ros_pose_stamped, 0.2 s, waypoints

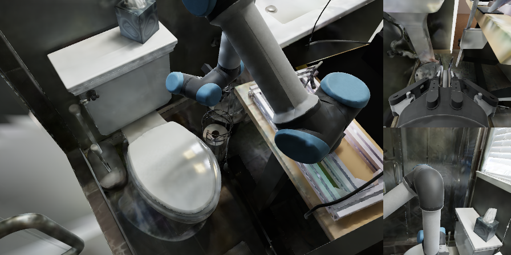R 397 -25 271, -16 -77 -62, -98 20 0, 24. Camera -82 593 1162, 41 -37 -84, -67 -74 0
pose: {position: {x: 0.3970, y: -0.0254, z: 0.2706}, orientation: {x: 0.570, y: -0.695, z: 0.276, w: 0.340}}
gripper: {position: 0.0238}

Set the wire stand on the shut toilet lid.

pose: {position: {x: 0.3979, y: -0.0256, z: 0.2727}, orientation: {x: 0.570, y: -0.695, z: 0.278, w: 0.339}}
gripper: {position: 0.0003}
